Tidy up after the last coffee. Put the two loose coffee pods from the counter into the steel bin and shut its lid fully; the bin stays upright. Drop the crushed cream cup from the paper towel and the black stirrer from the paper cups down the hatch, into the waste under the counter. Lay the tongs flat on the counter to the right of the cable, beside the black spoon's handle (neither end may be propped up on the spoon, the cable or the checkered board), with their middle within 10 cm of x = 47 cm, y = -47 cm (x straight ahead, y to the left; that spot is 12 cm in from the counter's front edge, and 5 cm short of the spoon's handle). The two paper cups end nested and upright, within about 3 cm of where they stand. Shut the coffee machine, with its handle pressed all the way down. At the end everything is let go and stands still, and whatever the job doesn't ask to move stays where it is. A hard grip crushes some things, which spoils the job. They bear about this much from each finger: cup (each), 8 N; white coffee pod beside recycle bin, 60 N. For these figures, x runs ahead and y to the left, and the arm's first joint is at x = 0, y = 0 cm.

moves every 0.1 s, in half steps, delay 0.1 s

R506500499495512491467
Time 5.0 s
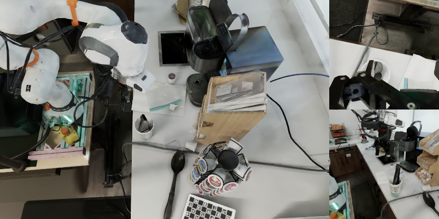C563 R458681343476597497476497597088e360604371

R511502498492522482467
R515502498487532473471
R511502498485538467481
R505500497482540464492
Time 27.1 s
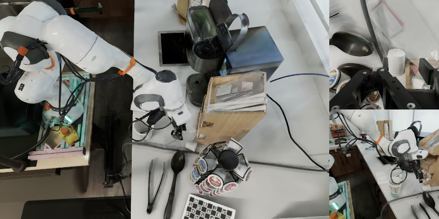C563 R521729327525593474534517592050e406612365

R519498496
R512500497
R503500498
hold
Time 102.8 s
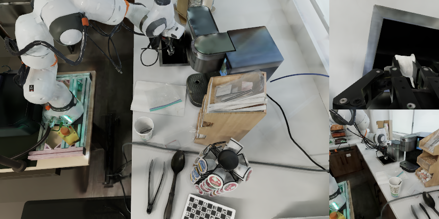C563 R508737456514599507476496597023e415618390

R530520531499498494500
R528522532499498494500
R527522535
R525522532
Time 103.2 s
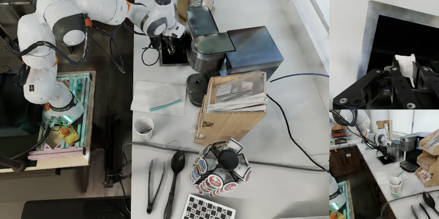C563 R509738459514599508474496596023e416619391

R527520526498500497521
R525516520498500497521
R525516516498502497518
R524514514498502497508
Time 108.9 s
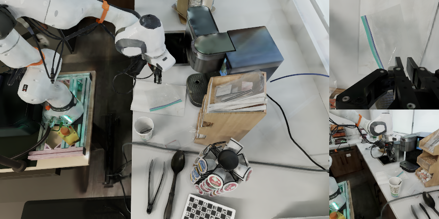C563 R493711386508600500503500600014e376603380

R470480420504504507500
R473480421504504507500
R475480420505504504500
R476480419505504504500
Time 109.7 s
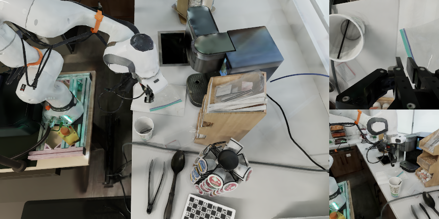C563 R485707360505600501513499599014e370603378

R477480412500504504500
R478480414499502505500
R483480422499500505500
R489480437
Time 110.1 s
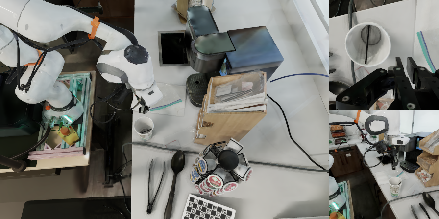C563 R481705347504600501518499598014e369603377

R493480448500498504500
R497480455
R499482459500498504500
R501482462
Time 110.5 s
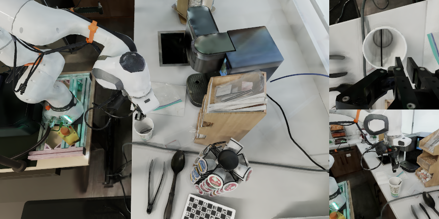C563 R478705340503600501521499598014e368603376

R504484470
R506484474498496504500
R506486474498496504500
R505486472499496505500
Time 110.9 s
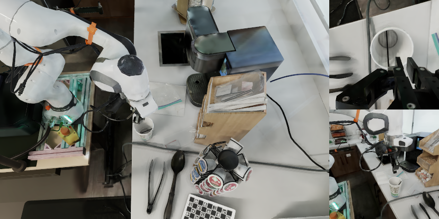C563 R477704337502600500522499598014e368603376

R504486470
R506486474500496504500
R509488479499494503500
R512488484499494503500
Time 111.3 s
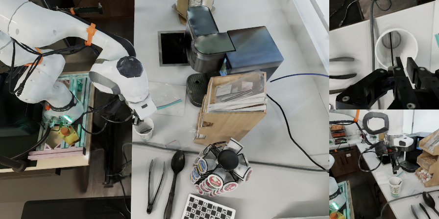C563 R476703335502600500523499597014e368603376

R511490487499494503500
R511490487499494503500
R511490487499494503500
R512492489500494504500
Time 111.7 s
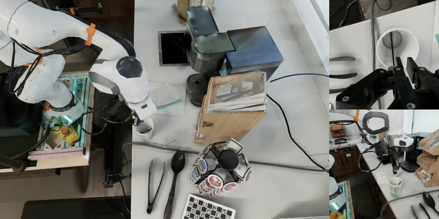C563 R476703335502600500522500598014e368603376

R511496491
R510502494
R508504498
R503504501
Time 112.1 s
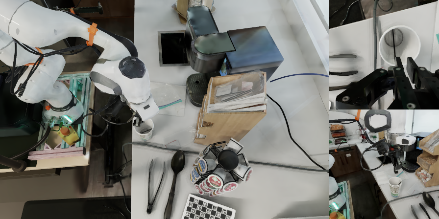C563 R477702333500600500520500598014e370603375

hold
hold
R497498502
R497498502
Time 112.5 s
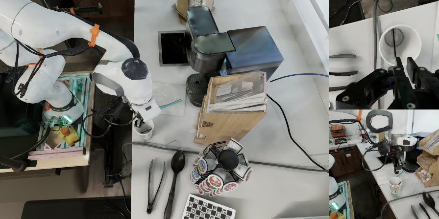C563 R478702333500600500520500598014e371603375

R497498502
R497498502
R497498502
R497498502
R497498502
R497498502
R497498502
hold
R497502502
R497502502
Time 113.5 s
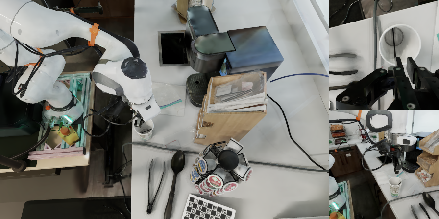C563 R478702333500600500520500598014e371603375

R497504502
R498504501
hold
hold
hold
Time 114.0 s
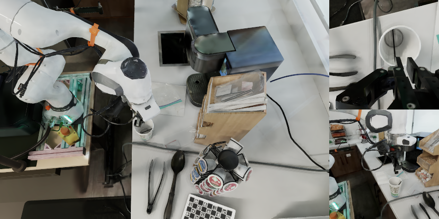C563 R477702333500600500520500598014e371603375

hold
R505526497
R508552498
R513578495
R519596493
R523604491499498498500
R526604489
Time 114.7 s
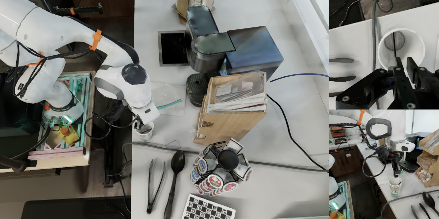C563 R477711334500600500520500598014e373603374

R525592490
R525580490
R523562491
R521548492
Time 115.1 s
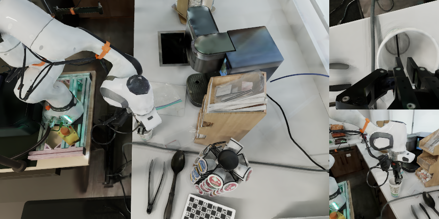C563 R479723333500600500519500598014e380604372

R518532494
R516520495
R513514495
R513510495
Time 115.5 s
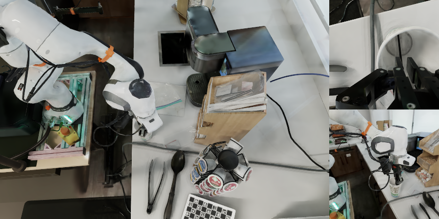C563 R479727333500600500519500598014e383604371

R513510495
R511510496
R510508497500498500486
R508504498501498502486
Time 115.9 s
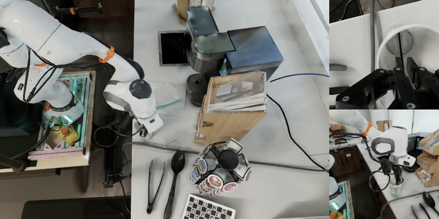C563 R480728332501600500519500598013e383604371

R506500499501498502489
R506496499
hold
hold
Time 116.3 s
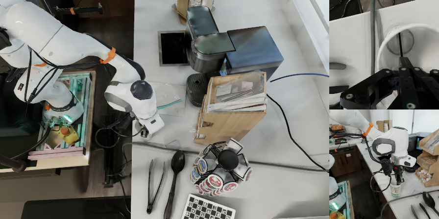C563 R481729332501600500519500598002e384605370

hold
R497500502
R495500503
R497498502
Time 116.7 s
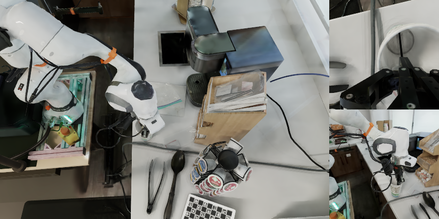C563 R481729332500600500518500598002e385605370

R497474502
R498450501
R498426501
R497410502
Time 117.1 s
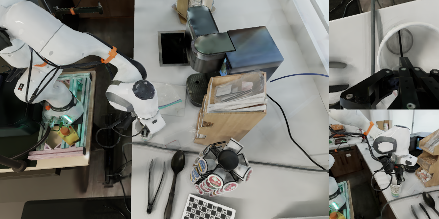C563 R482726332499600500518500598002e384605370

R495402503
R490400503
R490402503
R490406503
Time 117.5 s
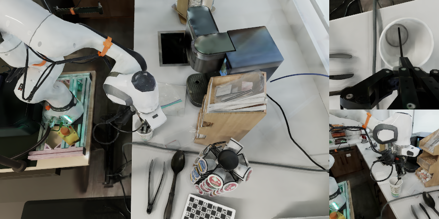C563 R482713332499600501518500598002e379604372

R490412503
R492418502
R492444502
R494466501
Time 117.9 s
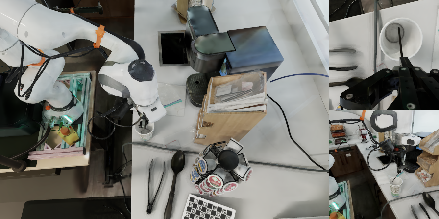C563 R482701332499600501518499598002e375603373

R494486501
R494496501
R494498501
R494496501
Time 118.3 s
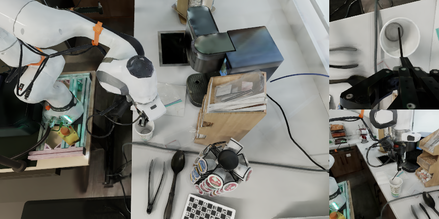C563 R482698332500600501518499598002e374603374

R494496501
R494496501
R494498501
R494500501
R494502501
R495504503
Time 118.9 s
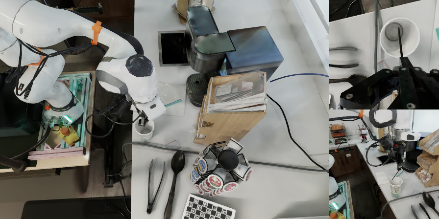C563 R482698332500600500518500598002e373603374

R497504502
hold
hold
hold
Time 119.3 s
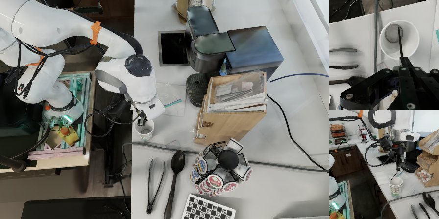C563 R481698332499600500518500598002e373603374

hold
hold
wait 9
R510500525
R520498551
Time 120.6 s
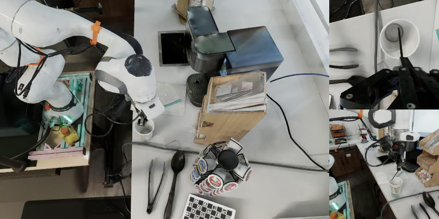C563 R481698332500600500519500598002e373603374

R529496574
R534496587
R536496590
R538496589
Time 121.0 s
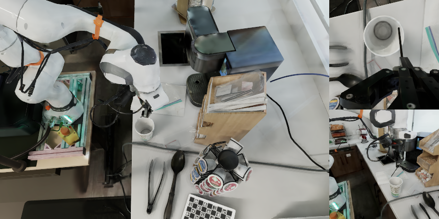C563 R485698342500600499518501598002e373603375

R537496587503498498498
R539498588
R540502590505496497498
R541506592505496497498
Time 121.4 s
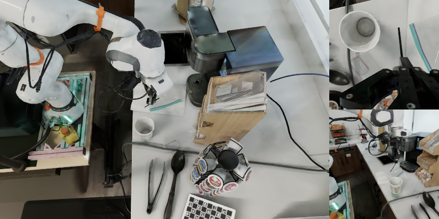C563 R488698355501600498517502599002e373603376

R541512594505494497498
R542518596506494499498
R540522597508492498498
R539524595508490498498
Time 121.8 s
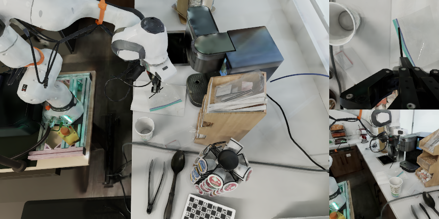C563 R493699368503600497513502599002e375603377

R539526595508490498498
R536526595508490498498
R537528596508488498498
R535528597508488498498
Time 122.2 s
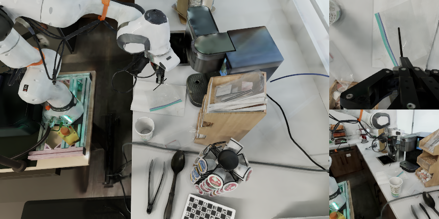C563 R497702381506600498507502600002e378603378

R535528597508488498498
R535528597506488499498
R537526596506488499498
R540526597506488499498
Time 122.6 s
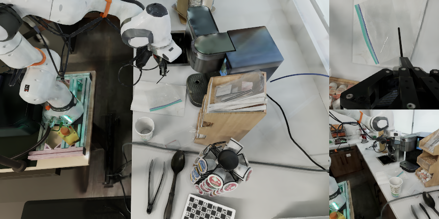C563 R500705395509600499500501600002e381604380

R542526596506488499498
R542526593504488500498
R542528593503488498498
R543528591503488498498
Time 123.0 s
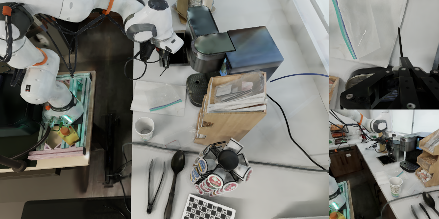C563 R503709409512599501493499600002e386605381

R544528592503488498498
R543528591502488499498
R546528591502488499498
R544530592502488499498
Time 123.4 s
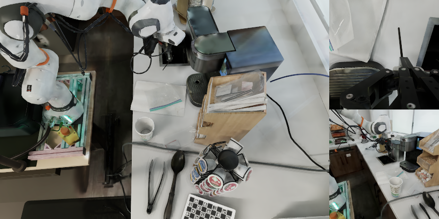C563 R506712422514599503486499599002e392606383

R544532592502490499498
R544534592502490499498
R541538592503492501498
R540542593503492501498
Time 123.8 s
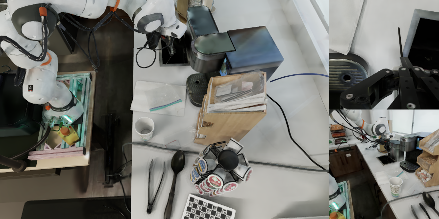C563 R510716435516599503480500598002e398609385

R537546592503494501498
R536548590
R534552587
R531550577
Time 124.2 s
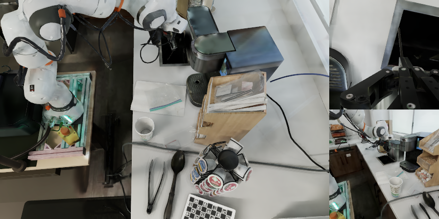C563 R512721447518598504477500597002e406612388

R529542562
R527536551
R527530542
R525528536
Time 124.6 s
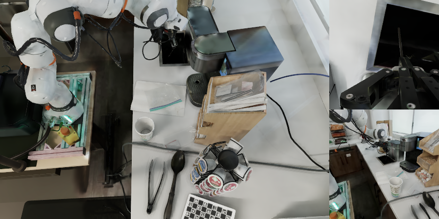C563 R513726456517598505476500597002e411616391

R522524531
R520520523
R520520519
R520518519
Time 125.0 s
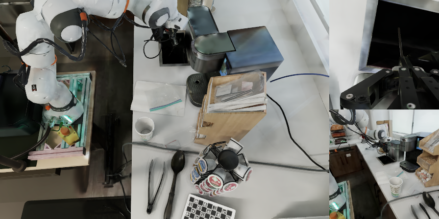C563 R514729460517598505476499597002e414618393

R520520519
R519520521
R519518517
R519516512
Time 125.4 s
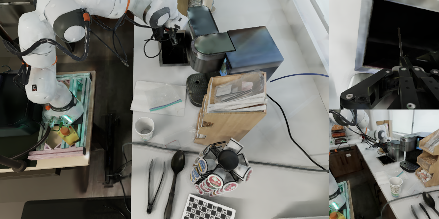C563 R514730463517598505476499597002e415619394

R517514506
R518510503
R517510502
R517510502
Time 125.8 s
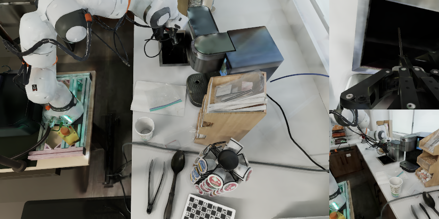C563 R514731464517598505476499597002e416620395

R514510501
R511508498
R506504499
hold
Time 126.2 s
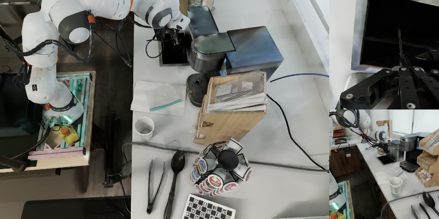C563 R516732464517598506477498597002e418622395

R496496498
R494496497
R494496497
R495498499
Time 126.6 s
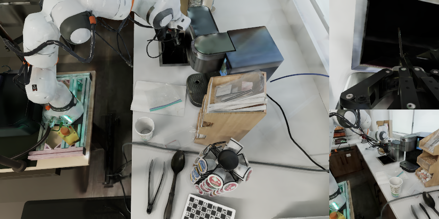C563 R517732464516599505478498597002e419622395

R495496499
R496496498
R496496498
R496496498
R496496498
R496496498
R496496498
R496498498
R496500498
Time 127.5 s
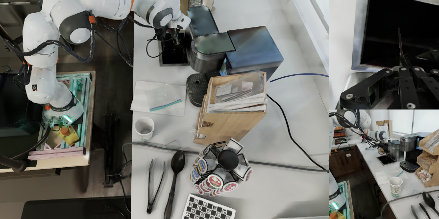C563 R517732464516599505477499597002e418622395

R496502498
R496502498
R496502498
R497502499500498500522
R497502499500498500522
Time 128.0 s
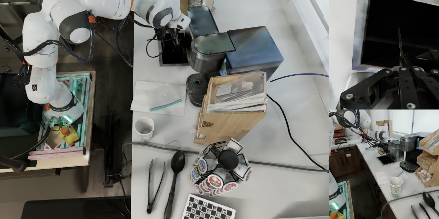C563 R516732464516599505477499597004e418622395

R500500500500498500519
R500500500502498499509
hold
hold
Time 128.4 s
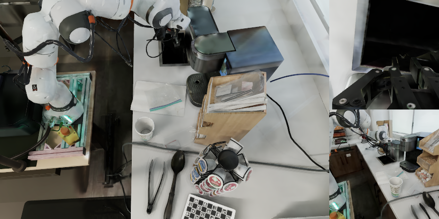C563 R516732464516599505477499597024e418622395

hold
hold
hold
hold
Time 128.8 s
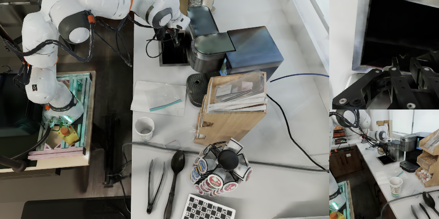C563 R516732464516599505476499597024e418622395

hold
R492478498500500500540
R481456495500500500540
R470434492500500500540
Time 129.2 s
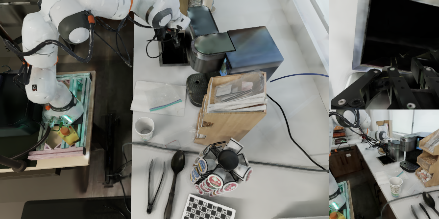C563 R516731464517598505476499597033e417621395

R459420489499500503540
R452414484499502505540
R449414483499502505531
R452422484499502505521
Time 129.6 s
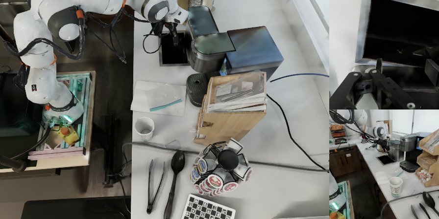C563 R513720463518598506476499597072e411616393

R453430483499502505512
R460444486
R465452488
R474470492
